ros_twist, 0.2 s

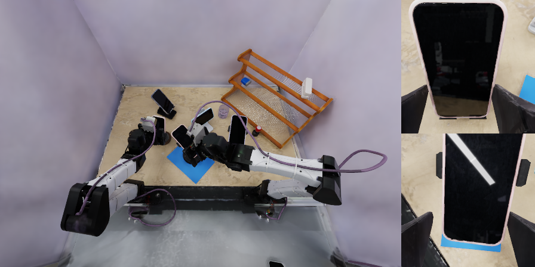R 173 44 207, 50 70 -50, 80 -60 -4, 89. L 312 239 103, 89 -24 -38, -25 -97 3, 76. Camera -108 12 855, 48 0 -88, 0 -100 1

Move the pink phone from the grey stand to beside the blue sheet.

right_twist: {linear: {x: -0.003, y: -0.001, z: -0.001}, angular: {x: 0.01, y: 0.01, z: 0.01}}
right_gripper: {position: 0.089}
left_twist: {linear: {x: 0.000, y: 0.000, z: 0.000}, angular: {x: 0.00, y: 0.00, z: 0.00}}
left_gripper: {position: 0.035}
